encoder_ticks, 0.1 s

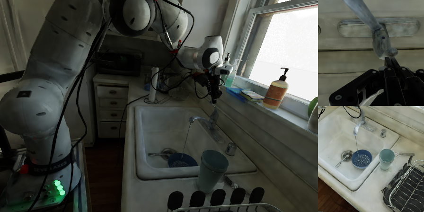R joints -2 28 7 -89 -15 135 33, 768 22 207, 31 -11 -94, 34 94 1, 4. Camera 96 -463 490, 48 77 -42, 87 -48 12
2021,2370,2125,1035,1877,3584,2422,4

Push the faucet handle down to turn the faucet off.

2025,2344,2122,977,1866,3620,2441,5
